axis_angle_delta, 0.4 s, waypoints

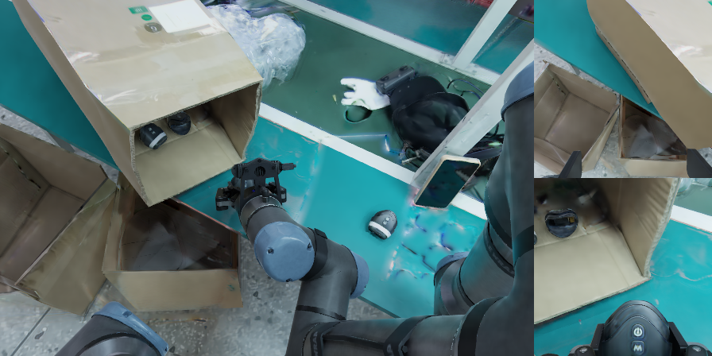R 422 2 64, 70 16 -69, 12 -99 -11, 55. L 376 378 433, 49 2 -87, 0 -100 -3, 88. Camera 77 9 756, 46 -8 -88, -8 -100 4

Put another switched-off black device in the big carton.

right position: 10.0 9.2 0.2; rotation: 0.23 -0.65 0.72 18.0; gripper: 1.6
left gripper: 8.8
